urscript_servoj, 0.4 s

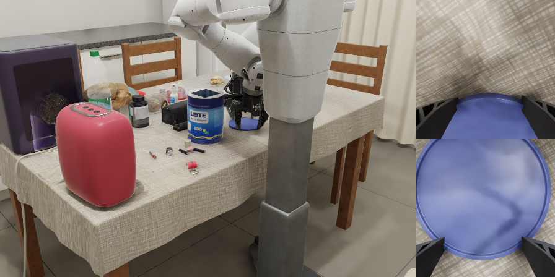R joints -5 -52 -45 -77 6 -23 45, 373 -218 12, -21 15 -97, 58 82 0, 74. L joints 12 -100 37 -87 37 -6 -52, 275 -149 12, 22 -15 -96, 57 82 0, 75. Camera -684 958 577, 67 -63 -39, -68 -73 0
servoj([-0.0789, -0.9006, -0.7812, -1.3472, 0.1017, -0.4055, 0.7885]) # right
rq_move(44) # right
servoj([0.2122, -1.7515, 0.6477, -1.5236, 0.6451, -0.1077, -0.8997]) # left
rq_move(43) # left

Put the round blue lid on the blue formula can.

servoj([-0.0786, -0.8972, -0.7793, -1.3438, 0.1049, -0.4138, 0.7932]) # right
rq_move(97) # right
servoj([0.2086, -1.7518, 0.6454, -1.5260, 0.6413, -0.1158, -0.9004]) # left
rq_move(97) # left
